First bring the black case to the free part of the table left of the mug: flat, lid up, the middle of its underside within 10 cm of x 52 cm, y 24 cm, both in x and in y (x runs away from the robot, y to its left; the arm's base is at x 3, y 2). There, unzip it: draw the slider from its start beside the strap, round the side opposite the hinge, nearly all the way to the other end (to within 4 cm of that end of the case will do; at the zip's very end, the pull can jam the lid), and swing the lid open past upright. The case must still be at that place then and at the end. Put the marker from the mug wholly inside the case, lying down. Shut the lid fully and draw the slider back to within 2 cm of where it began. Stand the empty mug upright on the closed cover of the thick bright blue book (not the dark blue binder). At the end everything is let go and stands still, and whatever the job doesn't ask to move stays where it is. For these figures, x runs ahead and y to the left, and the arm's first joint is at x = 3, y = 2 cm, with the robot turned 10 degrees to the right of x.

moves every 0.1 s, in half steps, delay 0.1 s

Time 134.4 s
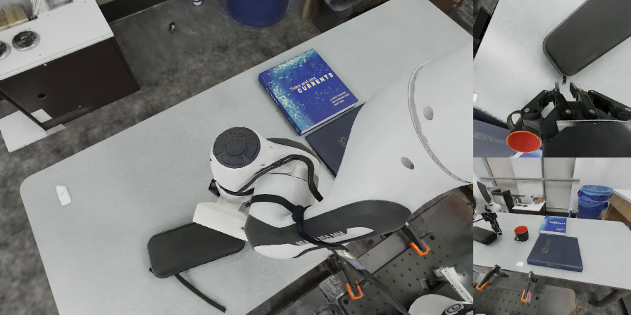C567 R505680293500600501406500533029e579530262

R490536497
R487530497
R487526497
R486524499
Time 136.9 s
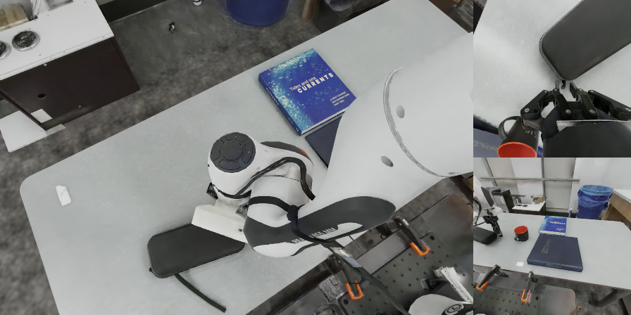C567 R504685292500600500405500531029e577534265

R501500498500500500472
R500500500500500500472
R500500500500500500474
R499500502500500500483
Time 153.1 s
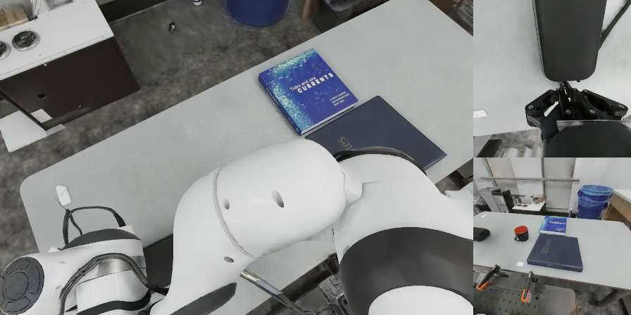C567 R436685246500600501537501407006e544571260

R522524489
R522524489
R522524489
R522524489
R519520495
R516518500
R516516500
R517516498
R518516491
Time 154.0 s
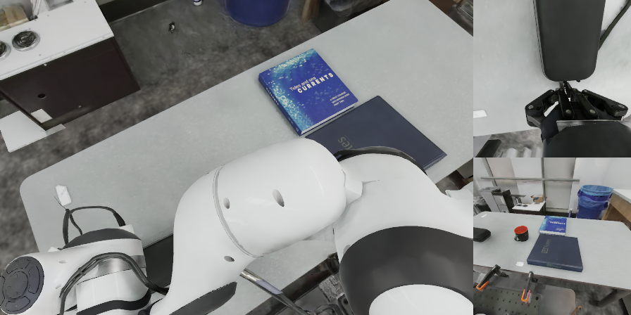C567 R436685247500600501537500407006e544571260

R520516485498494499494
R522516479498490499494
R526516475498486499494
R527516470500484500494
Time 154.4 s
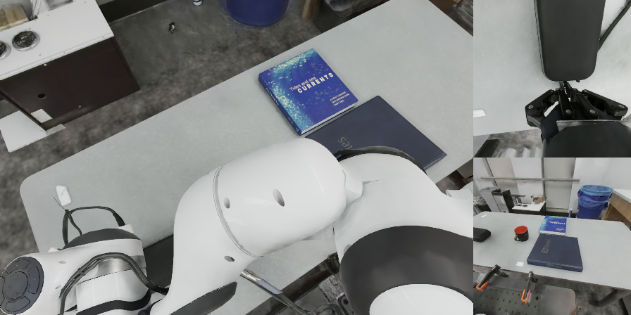C567 R436685246500600500539500408006e545571260

R527516470499482502494
R527516470499482502494
R527516470499480502494
R527516473499478502494
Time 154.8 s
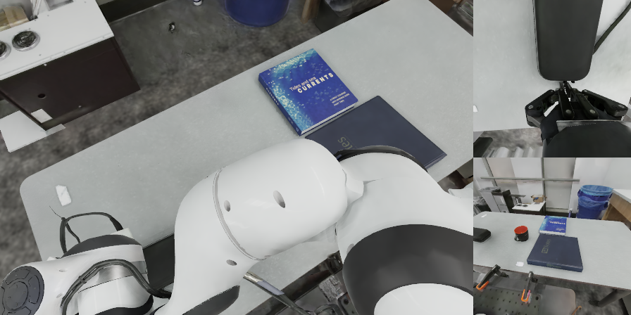C567 R438685243501600501545500411006e545570260

R527516473499478502494
R527516473499476502494
R528516471499474502494
R530516473497470503494
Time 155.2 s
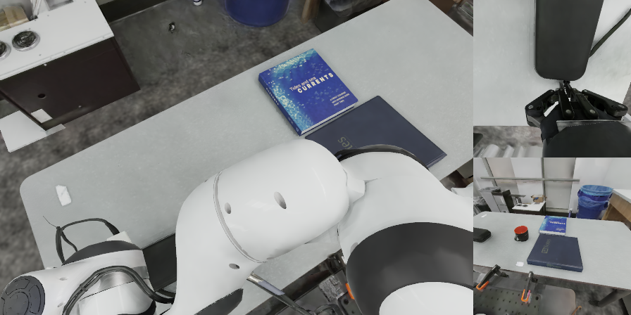C567 R439685240501600501555500417006e545570260

R531516474497468503494
R533516475497466503494
R533516478496466502494
R536516478496464502494
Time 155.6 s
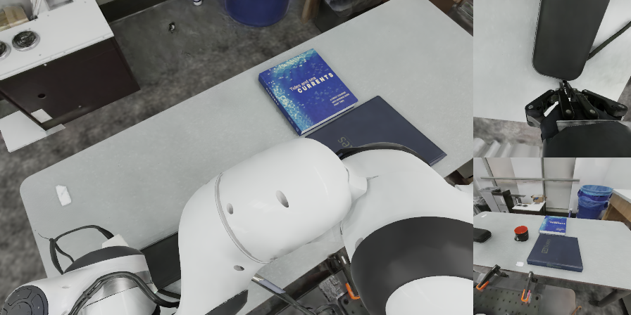C567 R441685238501600501567500426006e546569261

R536516481497462503494
R538516482499458502494
R541516484499458502494
R543516488499456502494
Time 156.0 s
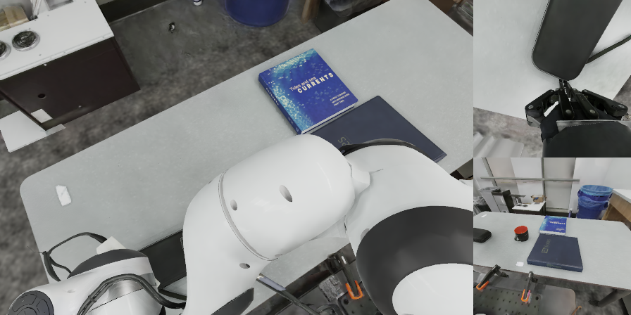C567 R443685236501600501580500440006e547568263

R544516490499456502494
R545516493499456502494
R547516497499456502494
R547516499499456502494
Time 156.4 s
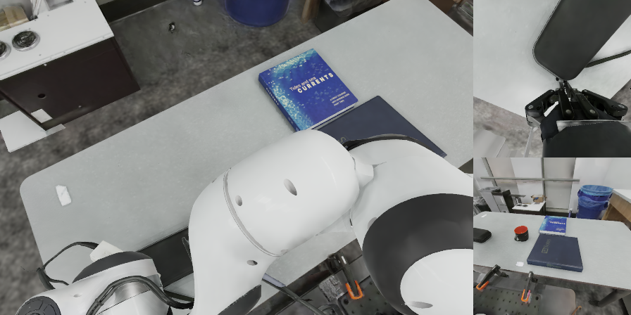C567 R445685234501600500589499455006e548568264

R547516502500454500494
R549516506500454500494
R549516509500454500494
R550516512502456501494
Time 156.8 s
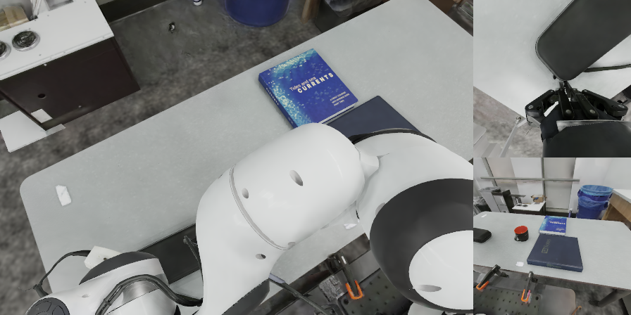C567 R448685233501600499597499476006e550567266

R547516515502456501494
R541516516502468501494
R542516518502468501494
R540516520502466501494
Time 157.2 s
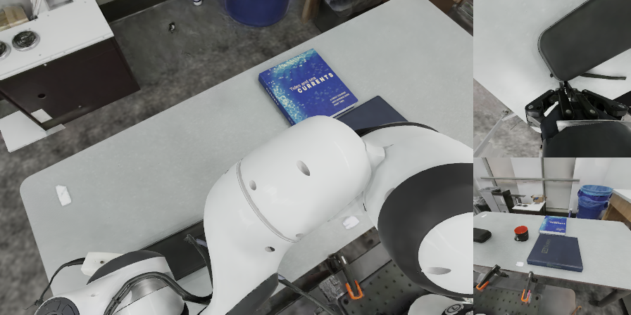C567 R451685233501600499600499494006e552566268

R535516521502472501494
R530516520502482501494
R526516519503490503494
R525516520503494503494
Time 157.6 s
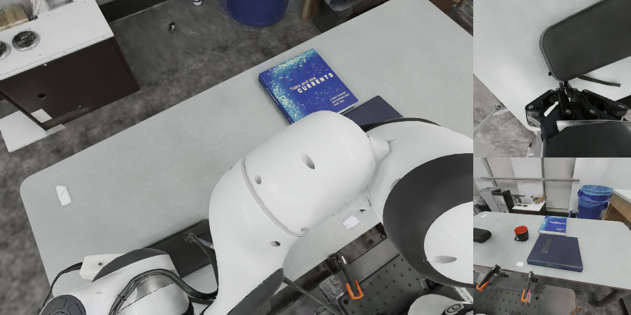C567 R453685233501600499600499506006e553566270

R523516519
R523516519
R523516519
R523516519
R523516519
R519514515
R514510511
R509508508
R505504504
R511504506503494503494
R516502508503490503494
R531502515503486503494
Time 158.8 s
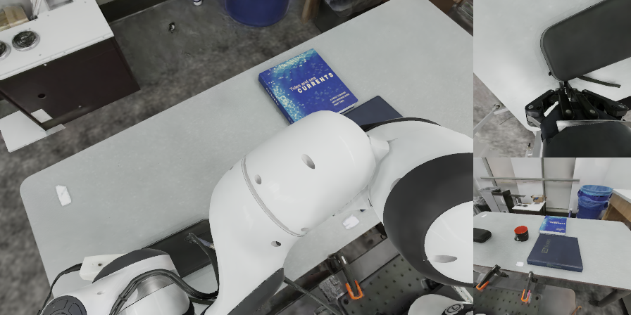C567 R453685233501600499600499507006e553566270

R548502523502482501494
R546502522502486501494
R554502526502486501494
R555502527503486503494
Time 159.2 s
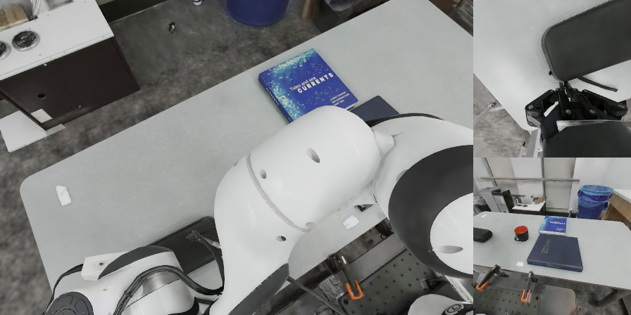C567 R455685234501600499599499513006e554565271

R555502524503486503494
R548500521503488503494
R545500518503490503494
R541500516503490503494
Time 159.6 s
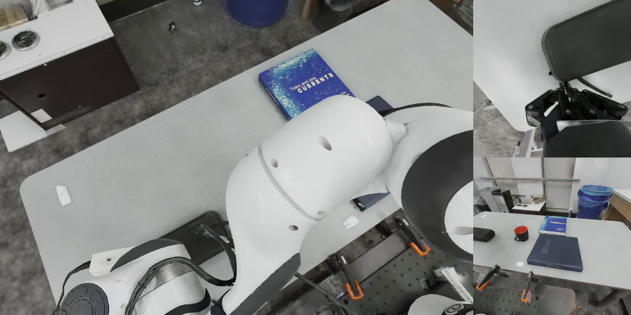C567 R459685237501600499598499518006e557564274

R541500516503490503494
R541498516503490503494
R543498517503490503494
R540498514502492501494
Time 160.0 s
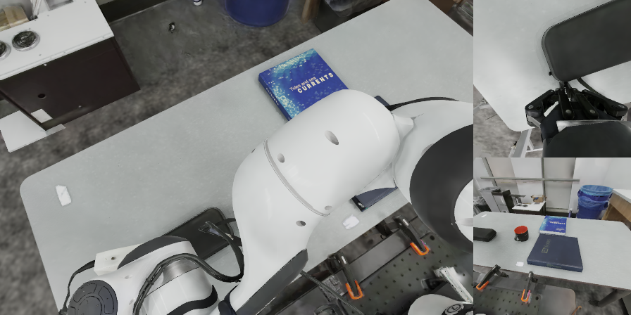C567 R462686238501600499598499521006e559563275

R534498512502494501494
R528498510502494504494
R525498507
R525498507
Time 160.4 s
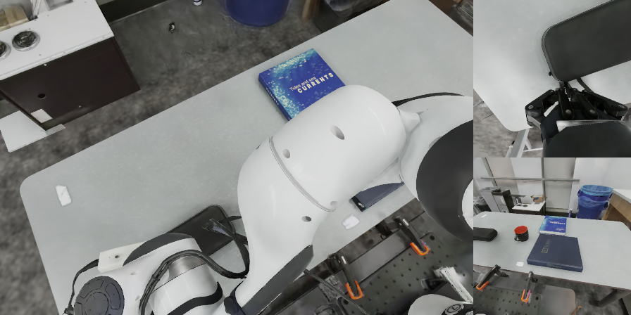C567 R464686239501600499597499523006e560562276

R521498506
R513498506
R507498503
hold
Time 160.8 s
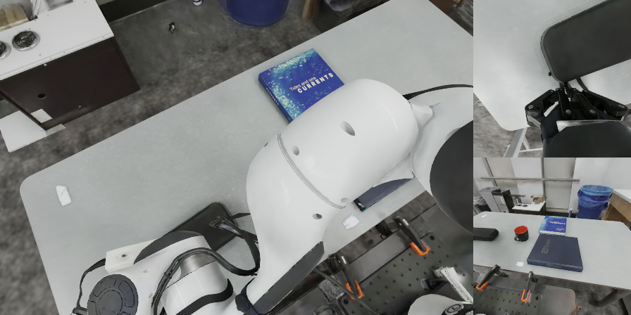C567 R467686240500600500597500525006e562560276

R496498499
R491496498
R490498497
R490498497
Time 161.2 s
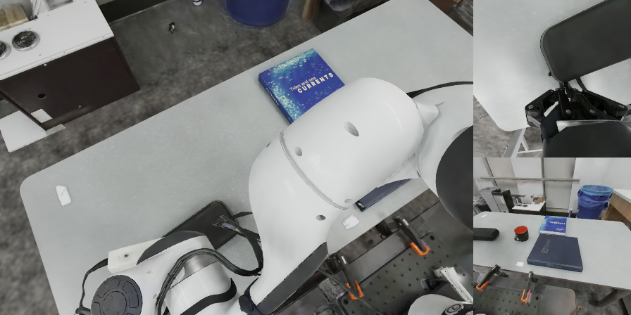C567 R468686240500600500597500525006e562559276

R490498497
R490498497
R490498497
R490498497
R493498497
R495500496
R498502496
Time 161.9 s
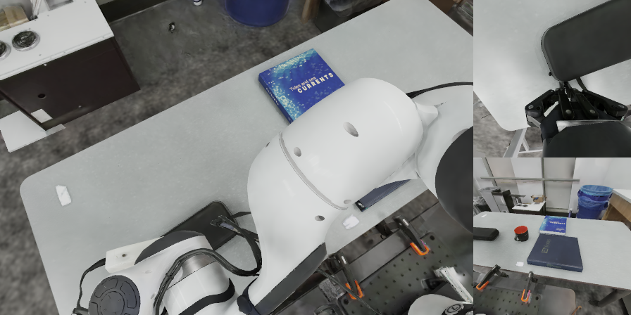C567 R466685240499600500597501525006e562559276

R501502496
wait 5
R504504498500492497494
R504504498500482497494
R506504499500472497494
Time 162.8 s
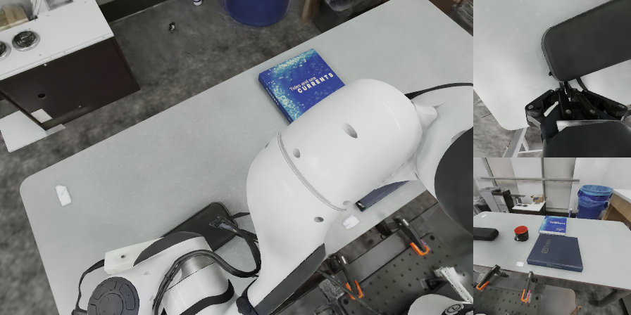C567 R466685240499600500596500527006e562559275

R506502499498468499494
R504502498498474499494
R503500500498484499494
R503500500498490499517
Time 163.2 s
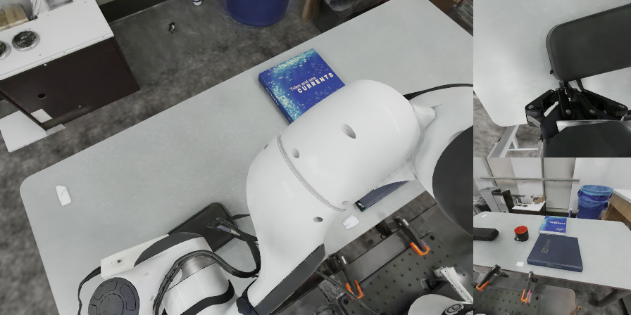C567 R467686239500600500593500537006e562559276

R503498500498494499517
R503498500498494499516
R504500501498494499508
R505502504
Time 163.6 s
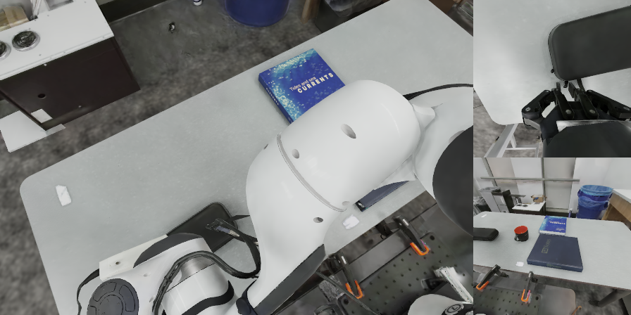C567 R466685239500600500592500539023e562559276

R505502504
R503502503
hold
hold
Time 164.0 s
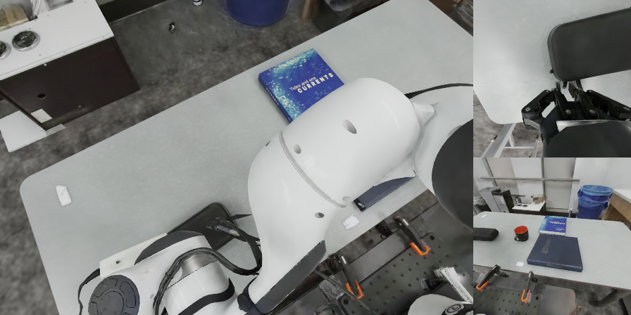C567 R467686240500600499591500541023e563560277

hold
hold
R509452492
R523404485
R553386520503524500500
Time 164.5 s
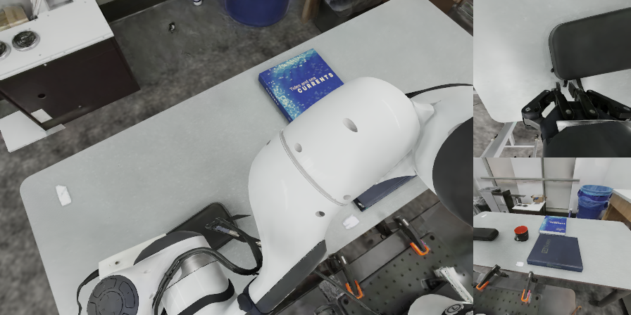C567 R466682238500600498591501541023e565558278

R588386563504546495500
R617414610508564493506
R632442633506574492506
R635460638506580492507
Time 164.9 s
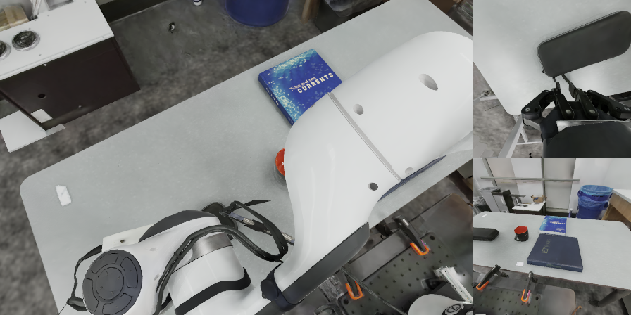C567 R476667250501600498598500519029e577548280

R630466632505582494500
R622468625504582495500
R618466621504582495500
R615464622504584498505
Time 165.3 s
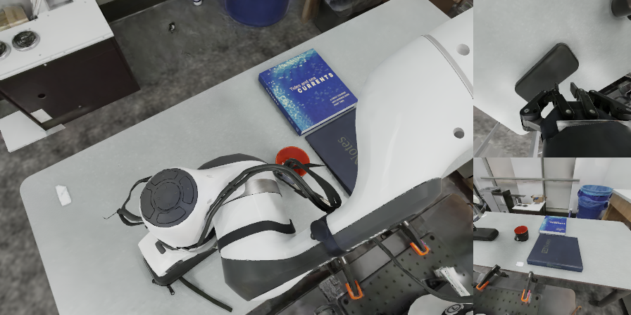C567 R491664269504600497599496485031e592540281

R612464622504584498505
R611464624505584497507
R610466625504584495500
R607466625504584495500
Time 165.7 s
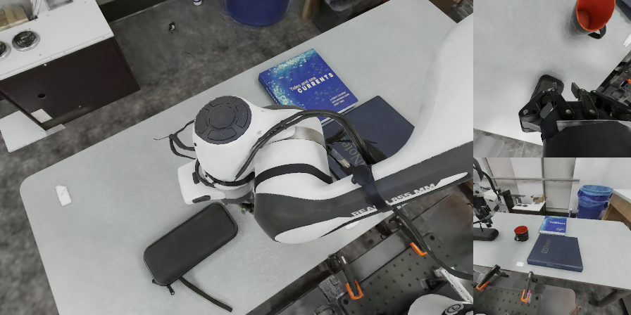C567 R509658292504600494583493444039e607533277

R605466624504584495500
R605466624503584497500
R603464627503584497500
R597478625503582497500
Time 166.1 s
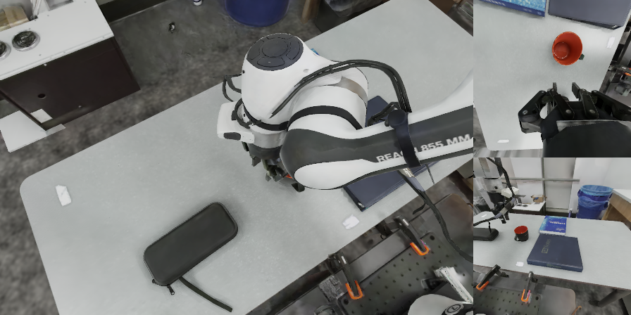C567 R522655309503600492559491420039e615530274

R594492623504580495500
R569524587502562494500
R544548554503546497500
R515540523501528498500
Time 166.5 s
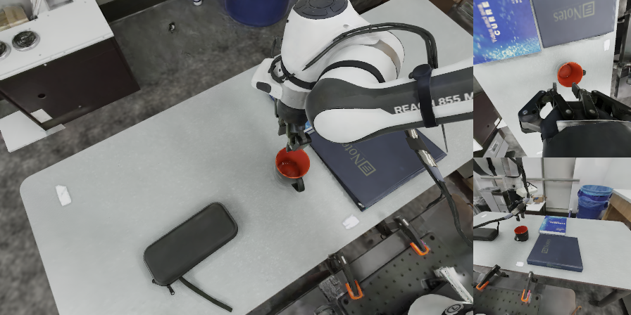C567 R536655325502600491530490405039e620529273

R495526509503518500500
R489512507504512501500
R491504511506510499500
R496502515507510501500
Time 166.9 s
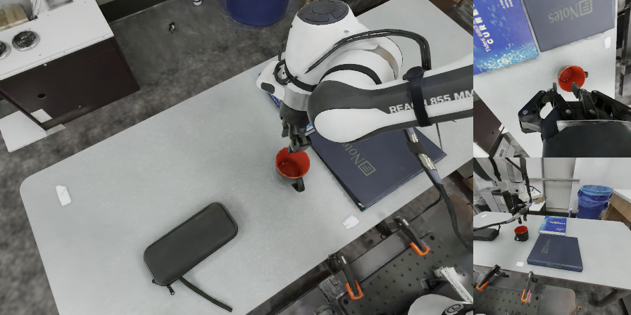C567 R537659325502599489524489403039e619531275

R497502516506510499500
R500500513506506499500
R501498508
R502498504
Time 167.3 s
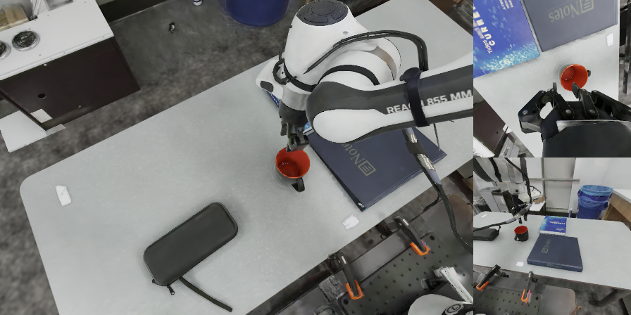C567 R537660327501600490520490403039e619531275

R503496503
R504496501
R506496499
R504498498
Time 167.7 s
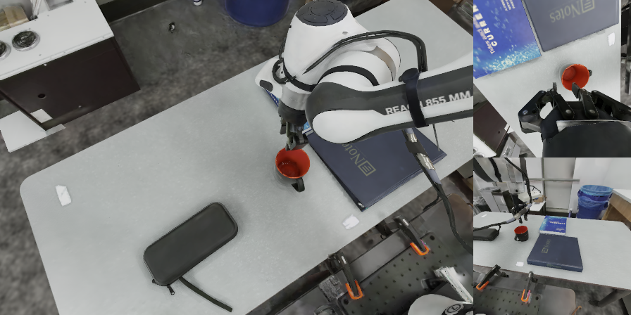C567 R537659328502600492520491402039e618530275

R504500495
R502502494
R502504494
R502504494
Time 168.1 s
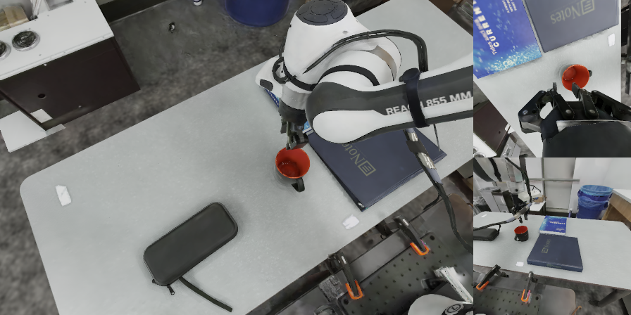C567 R537659328502600492520492402039e618530274

R501502496
hold
hold
hold
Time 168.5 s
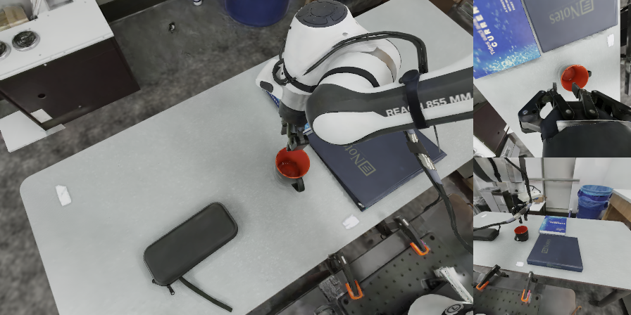C567 R537660327502600492520491402039e618530275

hold
R504516501
R512534502
R510550500
R504556498
R495554496
R489542494
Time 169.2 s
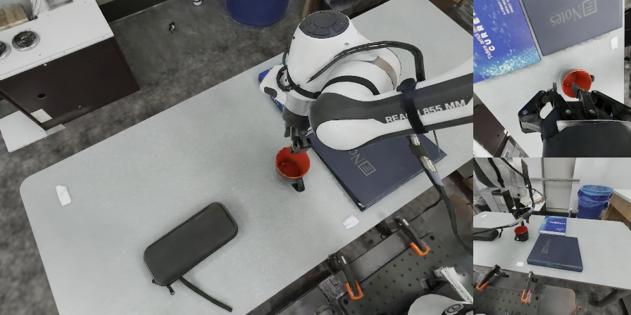C567 R540665328503600493520492402039e617531276

R487538494
R488534496
R487534497
R488534496
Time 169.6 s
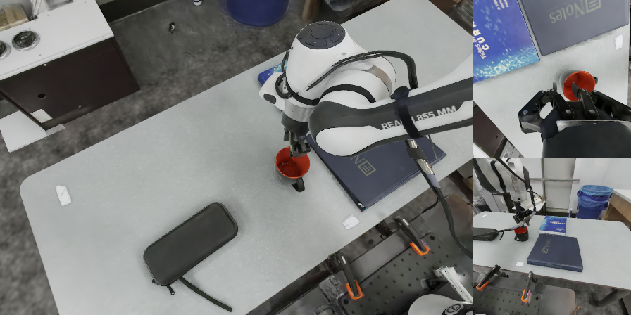C567 R540669327503600493520492402039e617533278

R487528497
R488528498
R488530498
R488526498
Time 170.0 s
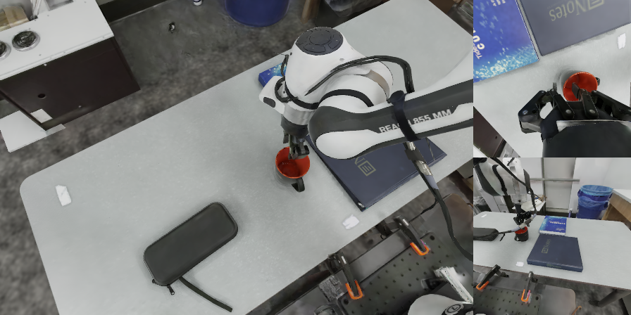C567 R540671327503600493520492402039e616534279

R488522498
R487516500
R487514500
R489512501
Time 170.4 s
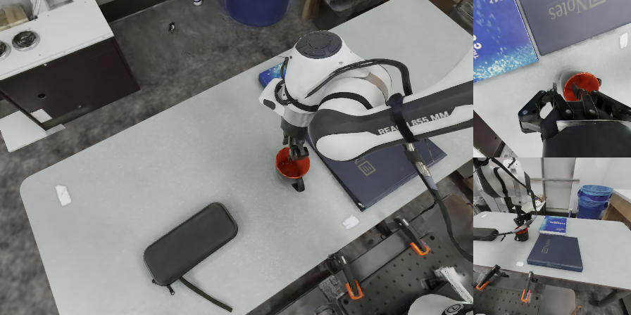C567 R540673326503600492520492402039e616535280

R490508502
R492506504
R497502503
hold
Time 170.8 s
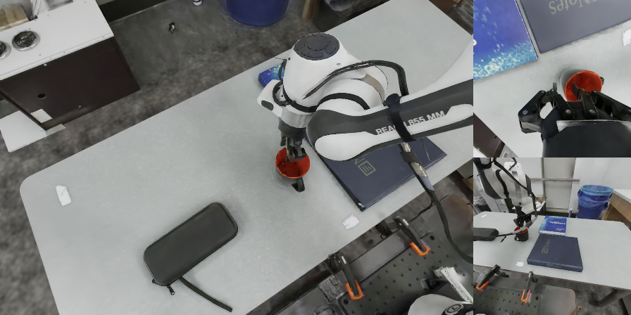C567 R539675326502600491520491402039e617537282

hold
R503496500
R503496500
R503496500
R504496498
R504496498
R504496498
R504496498
R504496498
R504496498
R504496498
R504498498
R504498498
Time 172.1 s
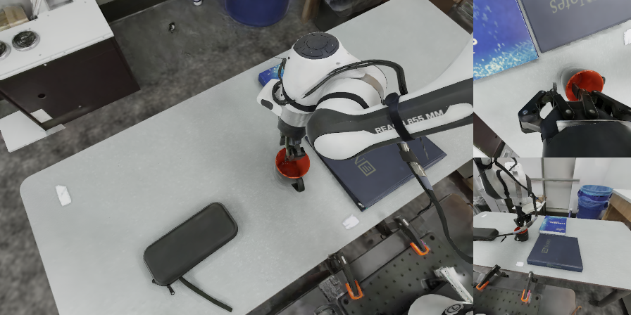C567 R538674327501600492520491402039e617537282

R503498497
hold
hold
R501500496499500502461
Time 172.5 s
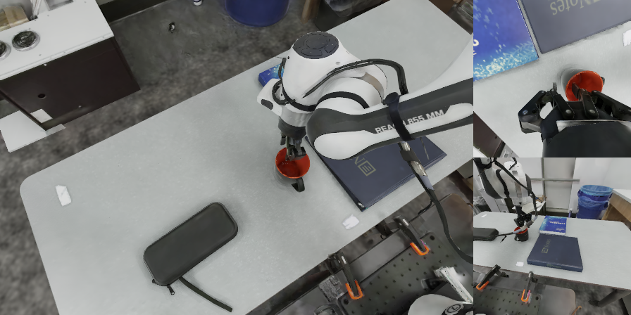C567 R539674327502600492520492402039e617537282

R500500497499500502461
R500500497499502502463
R500500497499502502472
R498500499499502502481
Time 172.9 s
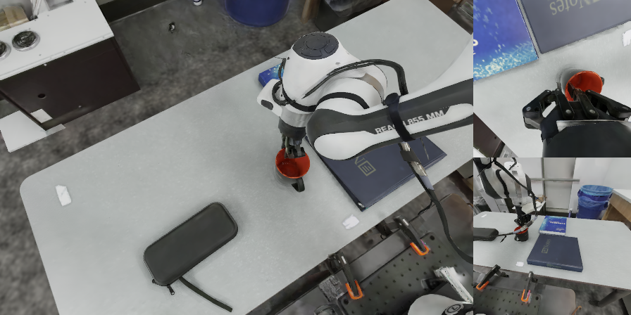C567 R539674327502600492520491402015e617537282

R498500499499502502490
R500500500499502502495
R500500500499502502495
R498500499499500502495
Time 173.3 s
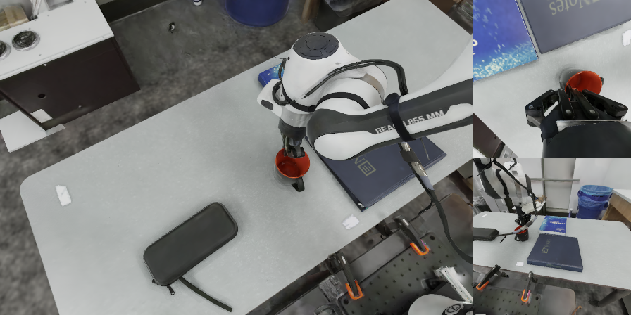C567 R539674327502600491520491402006e617537282

hold
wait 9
R500458503
R500416503
R511384522
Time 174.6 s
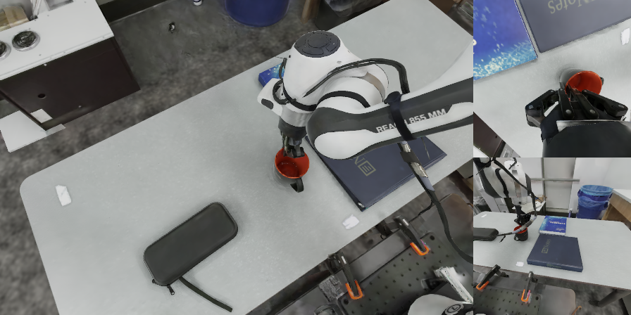C567 R538672326500600490519490402006e618536281

R527368540505498494495
R539392566505498491495
R543420581505498491495
R538446583503498493495
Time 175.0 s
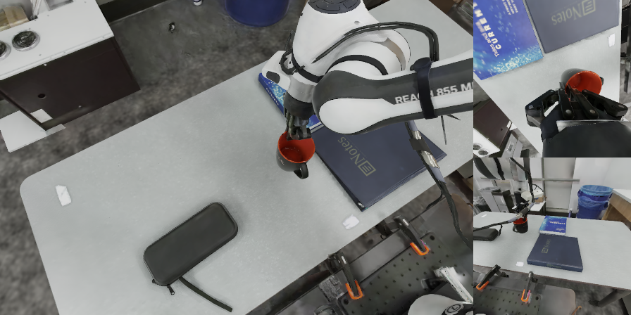C567 R540655333499600491519492402006e621530275

R533468589
R532484593
R530494596
R526504601
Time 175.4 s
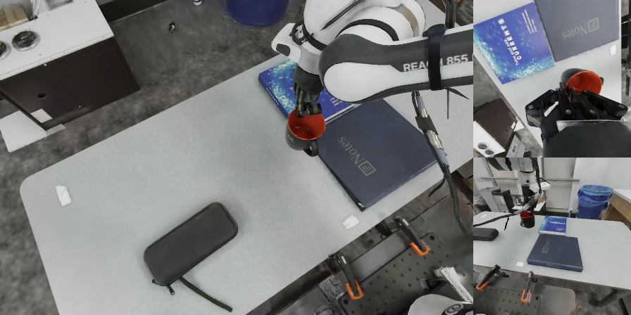C567 R545650343501600493519493402006e622530275

R524508604
R522510603
R522512606
R525512608498496496495
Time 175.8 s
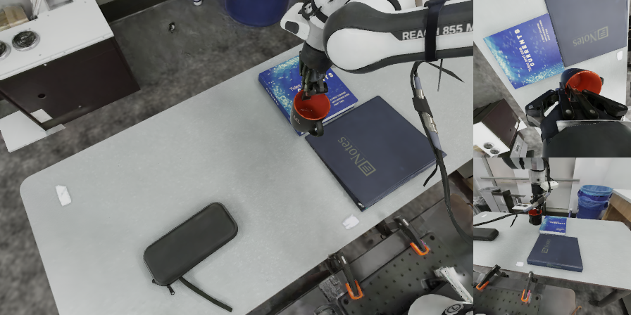C567 R549650358499600492519492402006e623536280

R524512607498496496495
R525514608499498494495
R527516610498498493495
R527518607498498493495
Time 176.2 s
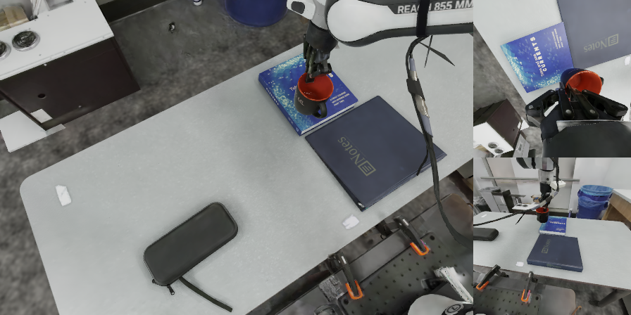C567 R553650369499600492519492402006e623542286

R524524597498498493495
R520530586499498494495
R519532572499498494495
R518532561499498492495
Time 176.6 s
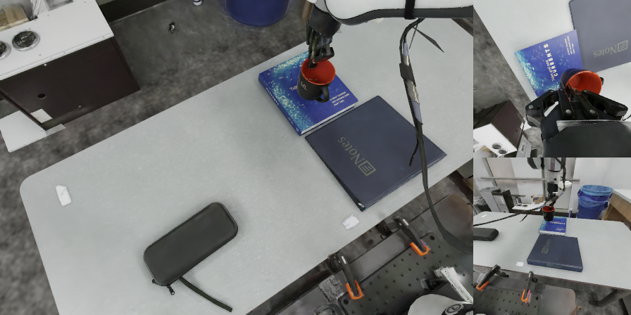C567 R555651381498600492519492402006e621550291

R515526548499498492495
R512526536499498492495
R511528527499498492495
R512530523500498490495
